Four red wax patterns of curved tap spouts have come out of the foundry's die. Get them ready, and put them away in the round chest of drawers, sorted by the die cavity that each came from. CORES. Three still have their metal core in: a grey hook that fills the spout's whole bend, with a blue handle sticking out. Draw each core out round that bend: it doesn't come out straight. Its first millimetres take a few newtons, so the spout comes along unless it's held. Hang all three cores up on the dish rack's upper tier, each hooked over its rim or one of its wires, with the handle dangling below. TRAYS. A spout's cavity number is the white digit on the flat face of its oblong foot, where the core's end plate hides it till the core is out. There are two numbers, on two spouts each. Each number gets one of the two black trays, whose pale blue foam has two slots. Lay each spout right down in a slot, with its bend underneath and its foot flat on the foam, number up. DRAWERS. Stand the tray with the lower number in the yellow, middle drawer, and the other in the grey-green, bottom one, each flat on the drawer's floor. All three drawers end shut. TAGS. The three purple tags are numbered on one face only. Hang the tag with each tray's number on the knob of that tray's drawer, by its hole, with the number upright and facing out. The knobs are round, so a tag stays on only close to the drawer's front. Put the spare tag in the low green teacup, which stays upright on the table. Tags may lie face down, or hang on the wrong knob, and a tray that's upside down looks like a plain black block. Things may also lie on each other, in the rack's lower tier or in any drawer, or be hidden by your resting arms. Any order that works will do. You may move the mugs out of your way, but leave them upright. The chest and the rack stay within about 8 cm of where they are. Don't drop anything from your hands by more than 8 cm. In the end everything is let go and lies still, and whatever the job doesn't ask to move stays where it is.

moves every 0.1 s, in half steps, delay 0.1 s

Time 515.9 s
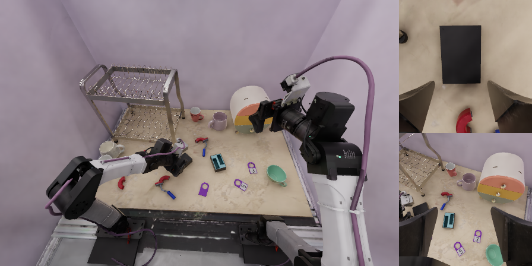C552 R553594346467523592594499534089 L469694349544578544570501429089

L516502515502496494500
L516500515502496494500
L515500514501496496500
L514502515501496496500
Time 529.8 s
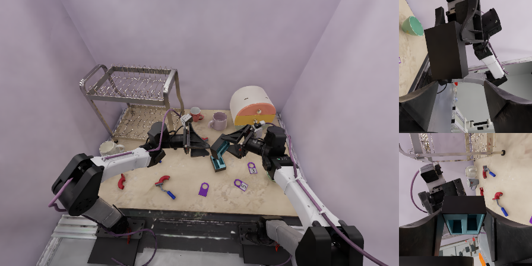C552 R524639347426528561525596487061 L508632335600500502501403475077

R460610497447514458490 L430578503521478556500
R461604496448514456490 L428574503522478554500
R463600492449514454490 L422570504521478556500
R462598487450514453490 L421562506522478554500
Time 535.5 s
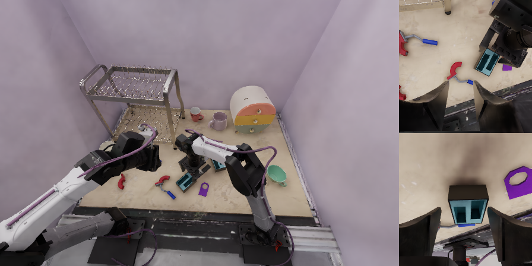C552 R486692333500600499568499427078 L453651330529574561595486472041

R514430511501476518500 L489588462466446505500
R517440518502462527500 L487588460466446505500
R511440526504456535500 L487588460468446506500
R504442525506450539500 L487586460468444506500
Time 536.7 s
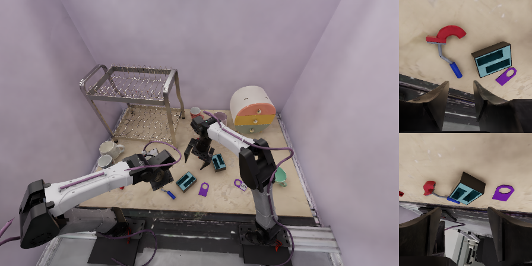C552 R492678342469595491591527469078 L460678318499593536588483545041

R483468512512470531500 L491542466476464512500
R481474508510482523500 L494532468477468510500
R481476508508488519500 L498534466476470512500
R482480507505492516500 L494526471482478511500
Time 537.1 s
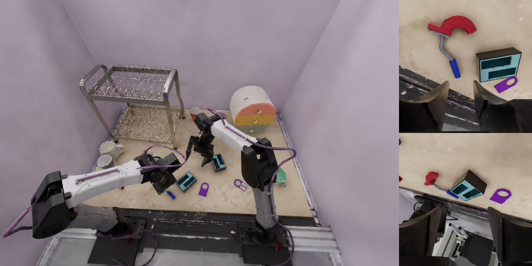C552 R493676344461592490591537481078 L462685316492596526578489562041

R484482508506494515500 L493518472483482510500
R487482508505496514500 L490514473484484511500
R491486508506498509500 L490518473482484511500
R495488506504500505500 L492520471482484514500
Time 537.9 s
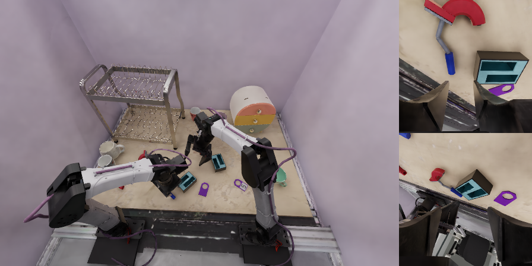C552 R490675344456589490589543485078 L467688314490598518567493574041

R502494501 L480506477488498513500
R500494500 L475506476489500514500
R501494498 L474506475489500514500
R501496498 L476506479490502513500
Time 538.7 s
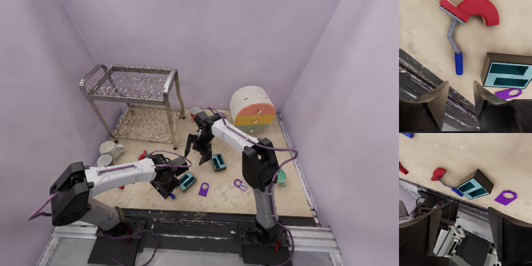C552 R490673344455589491589544485078 L464689311485598513566500575041

R503506500
R503504500
R503504500
R503504500
R501504498
R501504498
R503504500
R503504500
R501504498
R501504498
R501504498
hold
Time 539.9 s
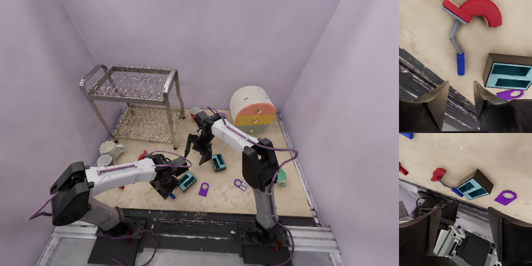C552 R490673345455589491589543485078 L464689311484598512566501575041

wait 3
L499512502503500502500
L496526505505500504500
L494536505506500505500
L488544506508500506500
L487540510508500506500
L490536513509500504500
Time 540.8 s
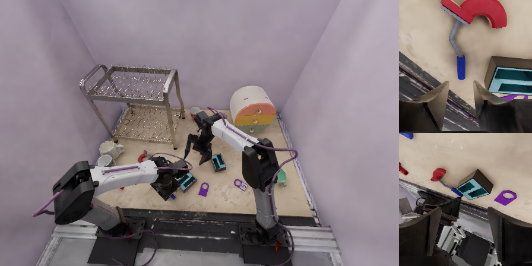C552 R490673345455589491589543485078 L464693311483598513566501575041

L489532514508500503500
L488530513506500505500
L488524513505500504500
L488522513505500504500
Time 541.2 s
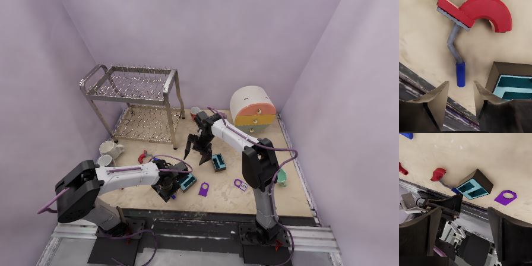C552 R490673345455589491589543485078 L464697311484598514566500575041

L485522514505498504500
L483522512504498505500
L486518509
L487512508499500504500
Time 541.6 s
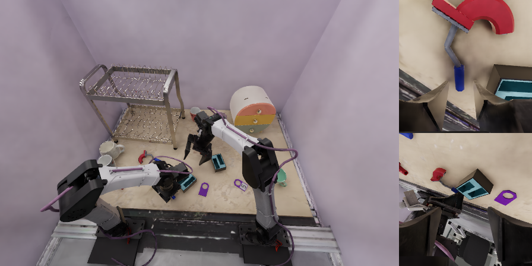C552 R490673344455589491589543485078 L464700311484598514566500575041

L487508508
L485508506
L486506505
L486506505
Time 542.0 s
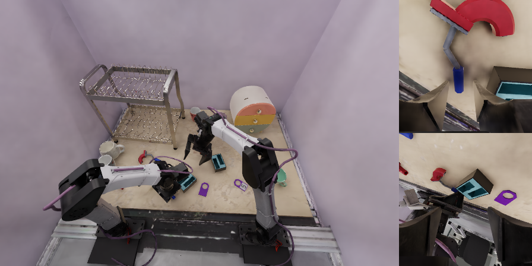C552 R490673344455589491589543485078 L464700311484598514565500576041

L486506505
L488506503
L489506502
L494504501
L494504501
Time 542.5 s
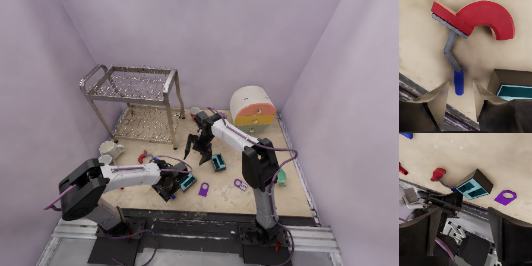C552 R490673344455589491589543485078 L463700312483598514566501575041

L494502501
L494500501
L494500501500500503467
L494500501500500503467
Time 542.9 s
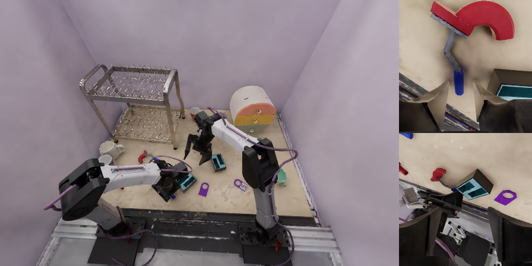C552 R490673344455589491589543485078 L463700312484598514566500575036

L494500501500500503476
L494500501500500503494
L494500501500500503494
L494500501500500503494
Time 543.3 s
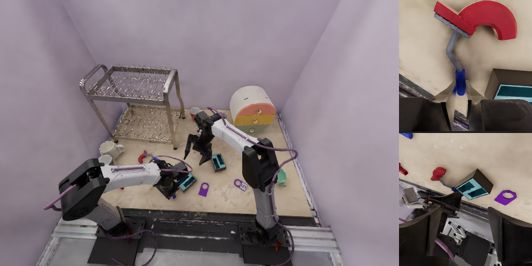C552 R490673344456589491589543485078 L463700312484598514566500575015

L494500501
L494500501
L494478501
L494454501500502503490
L492440504503510502490
L496430509507520500490
R508486496503486510500 L496436515511534498490
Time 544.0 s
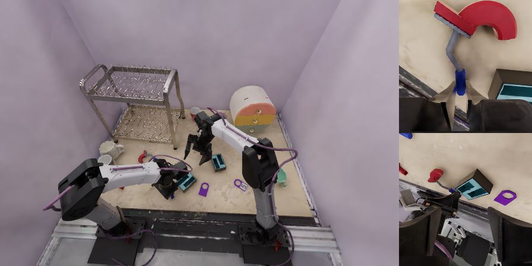C552 R490674344456589491589543485078 L461698312481597513567503574015

R517472490504474518500 L492448517512544501490
R523458482506462529500 L491458518512552501490
R524446475506454535500 L490462523513556502490
R515436464507450540471 L492464524513558502490
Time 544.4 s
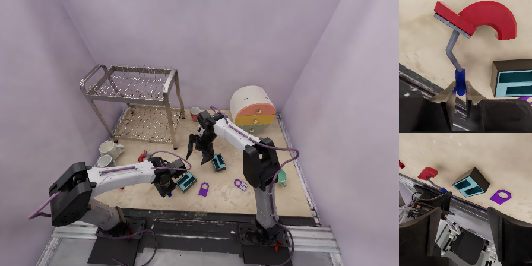C552 R494673344451586486587549494078 L459692313482596520582503557015

R509430454509446544471 L491464526516560502490
R501428448511446546479 L489468524515560504490
R495430444512446547500 L489470524515560504490
R485436436514446548500 L494468528516560502490
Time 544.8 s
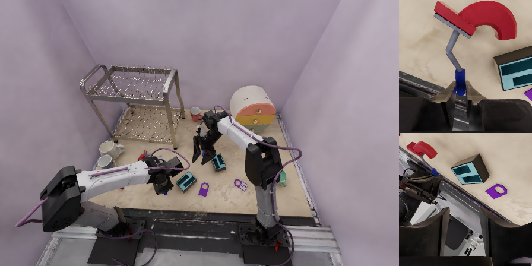C552 R496670340444579476580559510049 L456689315484595526593506536015

R480442430514446548500 L497468530517560500490
R472452424514444548500 L499466532519560502490
R464458421511444548500 L499466532520560500490
R468460439510458540500 L500466533520560500490
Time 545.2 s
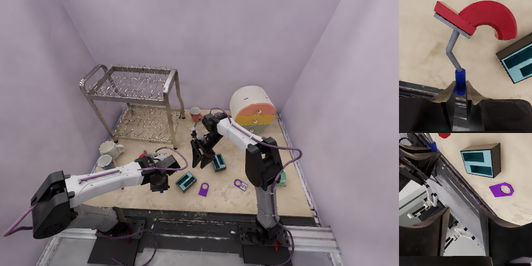C552 R495668333439571464565570529049 L453687317489594533599509510015

R478460459507474530500 L502466534520560500490
R487462478504486521500 L505464536521560498490
R491464486504492518500 L508466536521562498490
R491462486504494515500 L511466536521562498490
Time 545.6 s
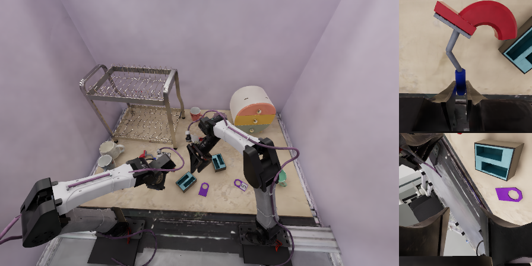C552 R493668328438566458554575538049 L450684319495592539598513483015

R490464487504496515500 L513466532521562496490
R491466488503496512500 L519468532521562496490
R492470491503498510500 L521468528519562494490
R495482494 L527470528519562494490
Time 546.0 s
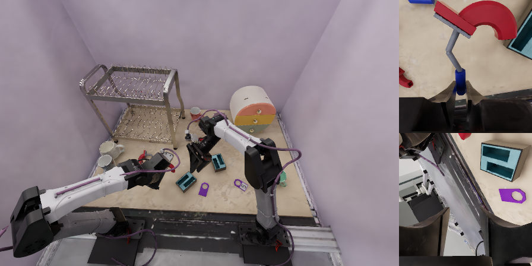C552 R492664327435563458549577540049 L447681322501589545589520458015

R497494498 L530470527520564493490
L532472527520564493490
R500504503 L535472526522564491490
R500504503 L538472529522564491490
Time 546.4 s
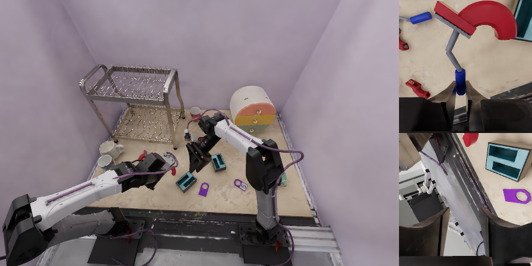C552 R491662326434562457548578540049 L446680323511588547571526435015

R500504503 L541474528523564492490
R500504503 L542474527523564492490
R500504503 L545474526523564492490
R500504503 L547472528523564492490
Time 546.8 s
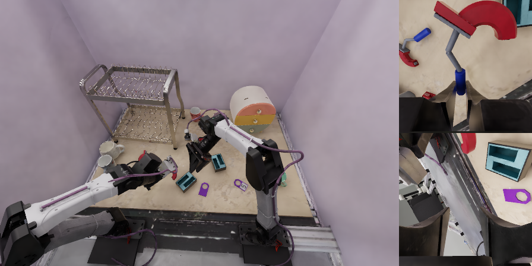C552 R491662326434562457548578540049 L445680324518587547552532421015

R500504503 L550472527523564492490
R500504503 L552472527525564494490
R500504503 L554472525526564492490
R500504503 L556470525526564492490
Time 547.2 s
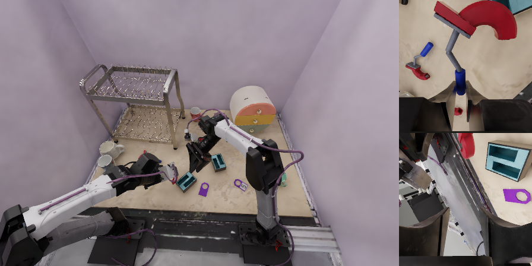C552 R491662326434562457548578540049 L446681326526586545524539411015

L558468526524564491490
L562464527524566491490
L565466526524566491490
L568466526525566494490
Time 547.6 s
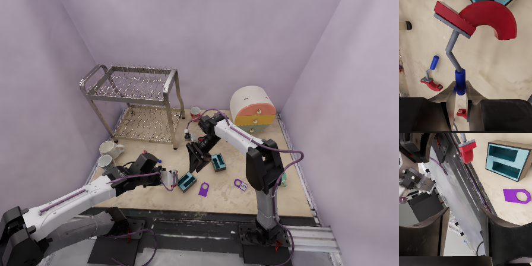C552 R491662326434562457548578540049 L449680328533585542498544410015

L571464526525566494490
L572462527523566492490
L574456528524566491490
L580448533526566489490
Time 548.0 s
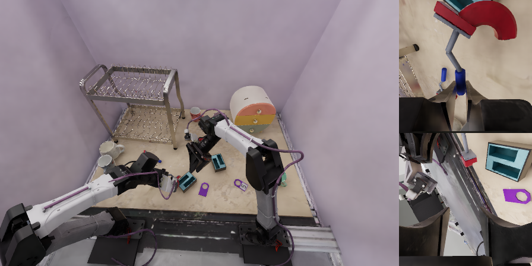C552 R491662326434562457548578540049 L451681329536586536474546415015

L586438535527566488490
L592432537528566486490
L591432536529566484490
L588434533526562485490
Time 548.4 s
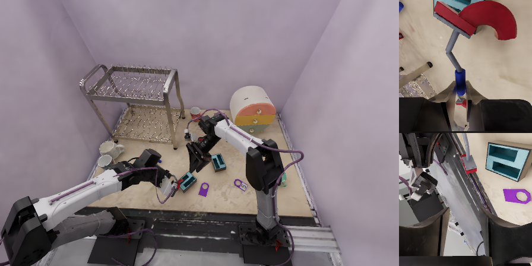C552 R491662326434562457548578540049 L457680331541586530450549428015

L583438530525558484490
L578438526523550482490
L566444519517538480490
L561446516516532479490
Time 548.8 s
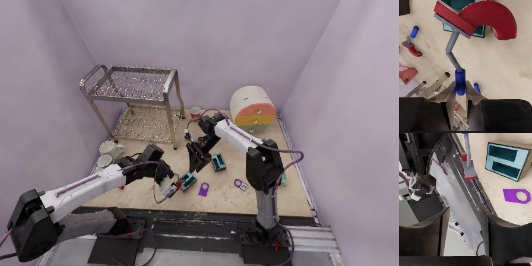C552 R491663326434562457548578540049 L462677334545585525434551445015

L560446517514530481490
L561446516514530481490
L561446516514530481490
L558448513512530481490
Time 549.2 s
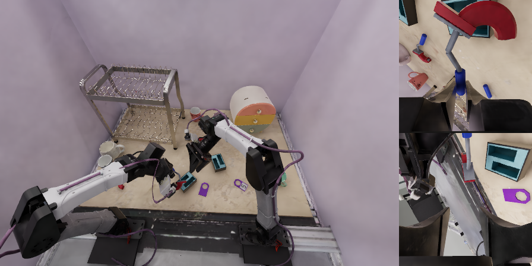C552 R491663326435562457548578540049 L465676335547585524428553454015

L554450511510524480490
L548452509507520480490
L542456504506514479490
L539458504506512479490
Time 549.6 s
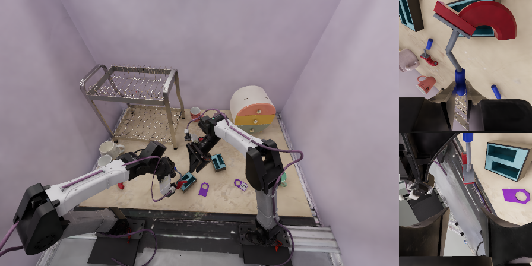C552 R491663326435562457548578540049 L467675336549584522425553461015

L538458503504510481490
L536458505504508481490
L535460504504508481490
L528470503502506484490
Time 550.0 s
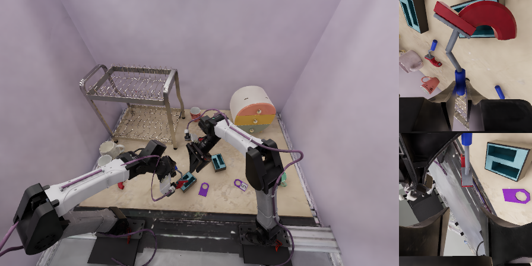C552 R491663326435562457548578540049 L469673337552583521426556463015

L519482502503504490490
L512486501503502492490
L506490505
L503492502
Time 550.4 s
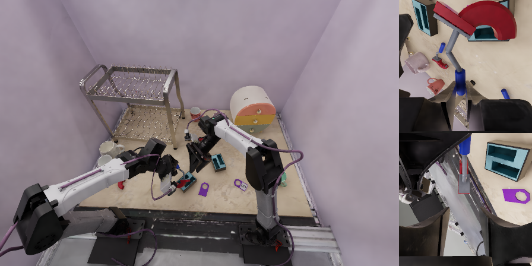C552 R491663326435562457548578540049 L472671337556580520428560465015

L502494501
L500498500
L498500499
hold
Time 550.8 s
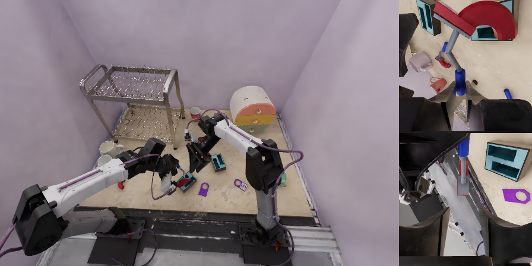C552 R491663326435562457548578540049 L472669337558579521428561466015

L497504500
L497504500
L497504500
L498504499
L497504500
L497504500
L497504500
L497504500
L497504500
L497504500
R487504500507498498500 L498504499
R473510502515496496500 L498504499
R467514500518494496500 L497504500
R461516498518494499500 L497502500
R465516496514496501500
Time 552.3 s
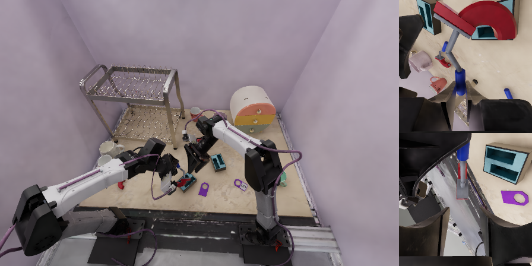C552 R489664326437565458549575544049 L472669337557579522428561466015

R471518498510498500500
R475520494507500500500
R478524489
R484522488
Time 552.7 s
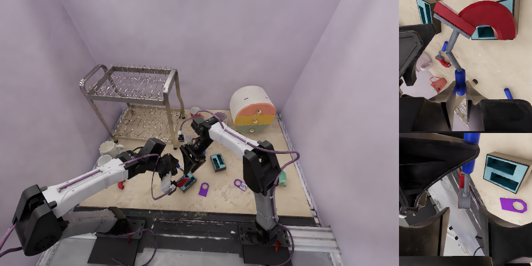C552 R485666325437567461548573548049 L472669337557579522428561466015

R487520488
R487516488
R486518485
R489514482499496502500
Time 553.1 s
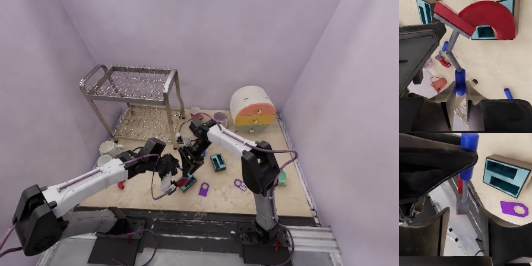C552 R483668325437567461549573547049 L472669337557579522428561466015

R491512478497496500500
R494510478496494502500
R496510479496496502500
R497508480
